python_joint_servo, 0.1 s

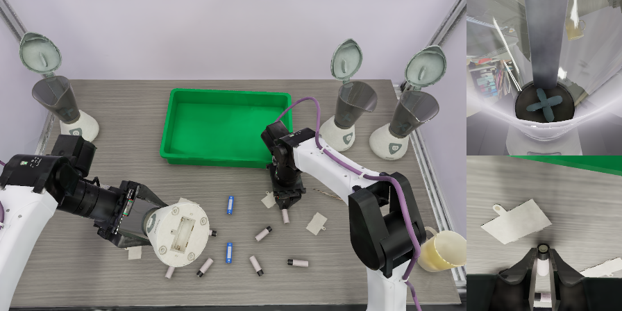R joints 26 121 91 -58 1 19, 331 -136 20, 3 0 -100, 11 -99 1, 13. L joints -5 79 74 -83 46 -70, 201 143 245, -5 -72 -69, 91 -32 27, 62. Camera -3 7 850, 50 -1 -86, -1 -100 1
right.servo_j([0.452, 2.118, 1.581, -1.011, 0.025, 0.340])
right.gripper.move(0.013)
left.servo_j([-0.081, 1.385, 1.296, -1.455, 0.802, -1.214])
left.gripper.move(0.062)

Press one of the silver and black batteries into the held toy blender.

right.servo_j([0.453, 2.097, 1.622, -1.070, 0.025, 0.341])
right.gripper.move(0.000)
left.gripper.move(0.021)
